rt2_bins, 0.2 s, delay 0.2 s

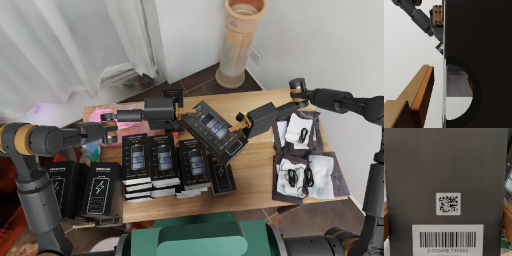R 373 -135 384, -36 93 0, 0 0 -100, 62. L 444 -9 412, -3 -100 -1, -1 1 -100, 24. Camera 24 15 1162, 44 -2 -90, -7 -100 -1

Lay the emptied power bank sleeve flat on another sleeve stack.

0 128 128 128 128 128 128 50 130 129 129 128 129 138 224
